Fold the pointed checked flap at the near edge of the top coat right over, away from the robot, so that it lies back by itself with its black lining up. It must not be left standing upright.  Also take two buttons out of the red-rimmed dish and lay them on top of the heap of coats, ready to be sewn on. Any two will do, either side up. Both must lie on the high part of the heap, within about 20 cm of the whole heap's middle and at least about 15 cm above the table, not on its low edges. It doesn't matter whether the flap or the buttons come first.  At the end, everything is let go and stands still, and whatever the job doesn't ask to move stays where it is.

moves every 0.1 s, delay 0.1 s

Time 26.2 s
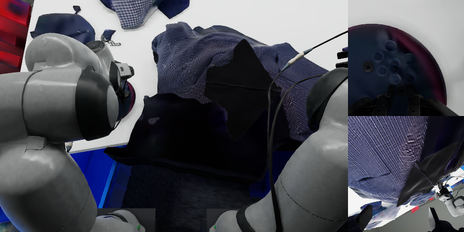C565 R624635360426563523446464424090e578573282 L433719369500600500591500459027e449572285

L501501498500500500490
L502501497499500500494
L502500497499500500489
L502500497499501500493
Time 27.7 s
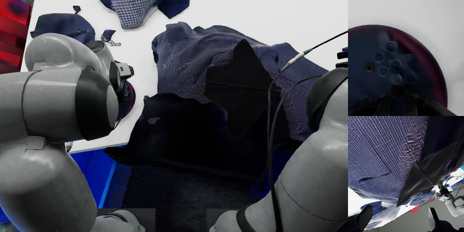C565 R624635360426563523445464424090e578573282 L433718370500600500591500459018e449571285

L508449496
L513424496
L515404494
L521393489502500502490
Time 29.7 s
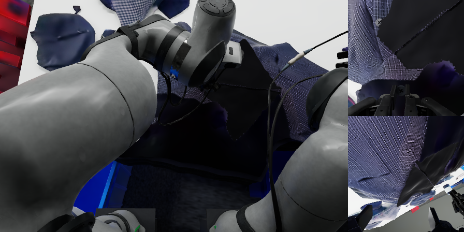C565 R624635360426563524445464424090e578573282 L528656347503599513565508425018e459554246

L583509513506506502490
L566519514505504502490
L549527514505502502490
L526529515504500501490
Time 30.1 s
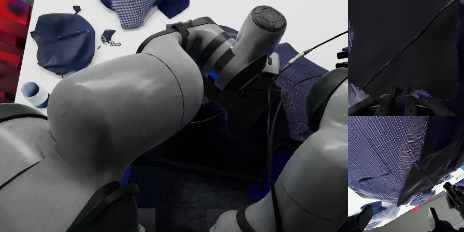C565 R624635360426563524445464424090e578573282 L551663347504599515559510420018e467558256

L509527515504498501490
L500516514504498501490
L496506513504498501490
L495499512505498501490
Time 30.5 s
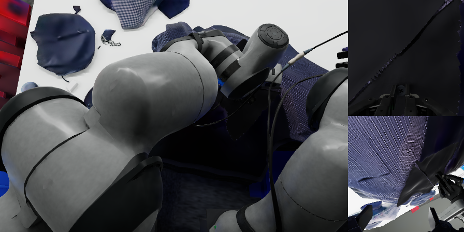C565 R624635360426563524445464424090e578573282 L554673347504599514559509420018e471561262

L494498511505498501490
L494498511505498501490
L494498511505498501490
L494498511505498501490
L494498511505498501490
L494498511505498501490
L494498511505498501490
L494498511505498501490
L494498511505498501490
L494498511505498501516
L494497511505498501516
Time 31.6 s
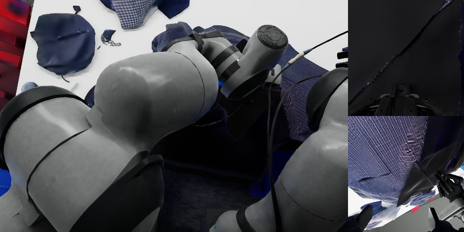C565 R624635360426563524445464424090e578573282 L554673348504599514559509420018e471561262

L494497511505498501516
L493497511505497501507
L492496511505497501500
L493496510504498501500
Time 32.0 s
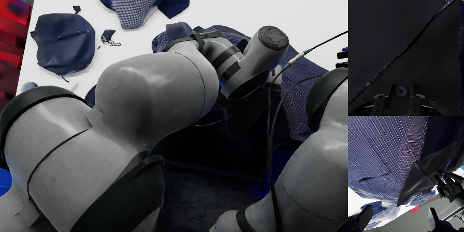C565 R624635360426563524445464424090e578573282 L555673348504599516559510420034e471561262

L493482510504499501500
L493469509503499501500
L484450509503495501500
L474434506502491501500
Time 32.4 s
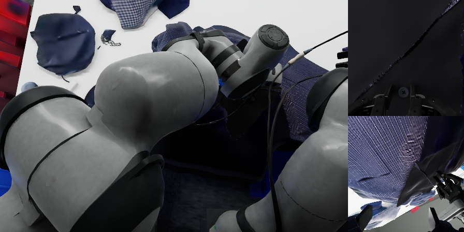C565 R624635360426563524445464424090e578573282 L555671350504599517560511421034e470561261

L448437503501481500500
L427446500500472498500
L409462497499465497500
L399476493499461497500
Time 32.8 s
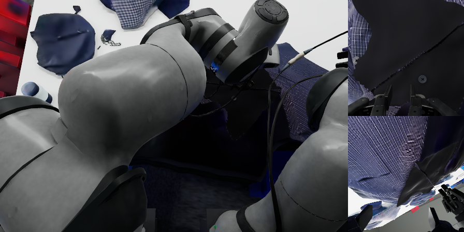C565 R624635360426563524445464424090e578573282 L540657354501598517576511436034e465557255

L397485491498459497500
L399489491498458496500
L403492494498457495500
L406495498498457495500
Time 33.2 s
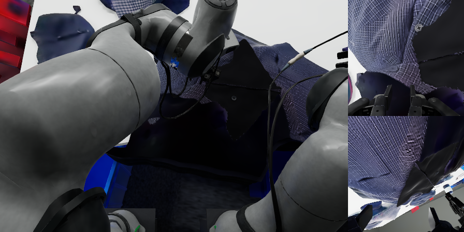C565 R624635360426563524445464424090e578573282 L510656356496599515596507472034e457554247

L409499503498456495500
L412503507498455495500
L417508512498454495500
L420511516498454495500
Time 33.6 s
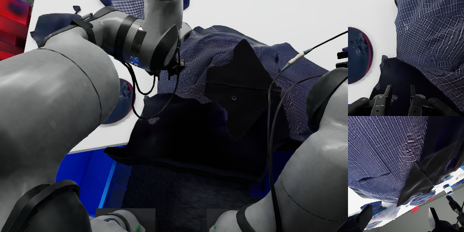C565 R624635360426563524445464424090e578573282 L482659361494599510598504518034e452553246

L427515522498455495500
L432520527498456495500
L440522532498459495500
L445521535498462496500
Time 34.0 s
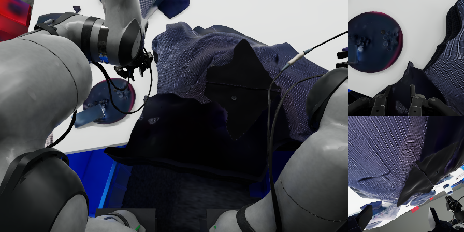C565 R624635360426563524445464424090e578573282 L458665366495600506581501559034e450555251

L448520537498464496500
L449519537499464496500
L448523538499463496500
L446528538499463496500
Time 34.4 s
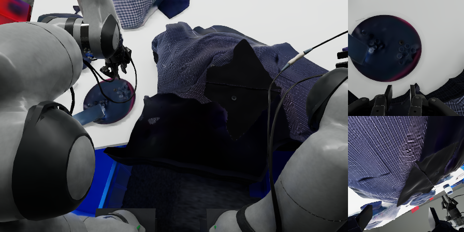C565 R624635360426563524445464424090e578573282 L441674375497600502554500584034e448559264

L451538534499467497500
L458546531499472497500
L472553524499480498500
L484556519500486499500
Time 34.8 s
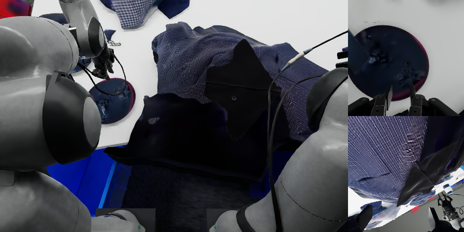C565 R624635360426563524445464424090e578573282 L427688381499600499528501596034e446565277

L493556514500491499500
L499555511501495499500
L500547509501497499500
L501541508
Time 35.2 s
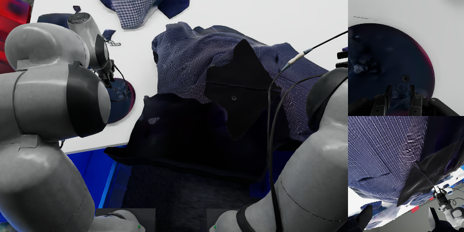C565 R624635360426563524445464424090e578573282 L425708383499600499522502598034e445573287

L501522508
L500506508
L500494509
L500488508
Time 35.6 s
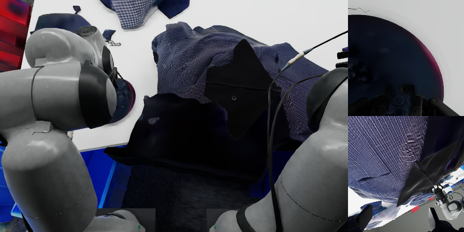C565 R624635360426563524445464424090e578573282 L425717384499600499521502598034e445578292

L501488505
L502492500
L502495496
L502496494
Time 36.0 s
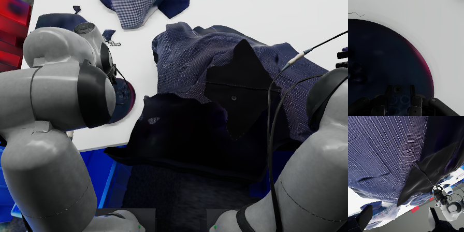C565 R624635360426563524445464424090e578573282 L425715386500600500520500598034e445578292

L502497495
L501498495
L501499496
L500500496
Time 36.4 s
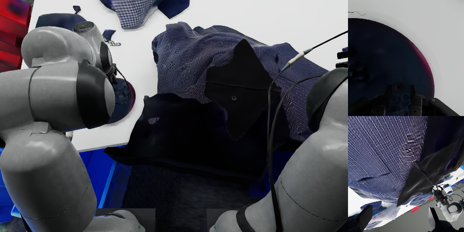C565 R624635360426563524445464424090e578573282 L425714386500600500521500598034e445577292

L500501497
L500501498
hold
hold
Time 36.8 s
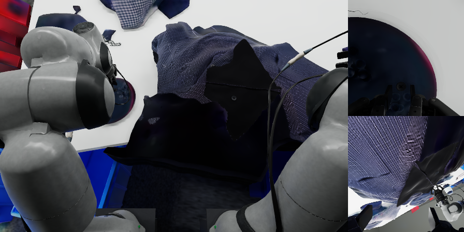C565 R624635360426563524445464424090e578573282 L425714385501600499521501598034e445577291

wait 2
L499505501
L498508501
L498509501
L498511502
L498513503
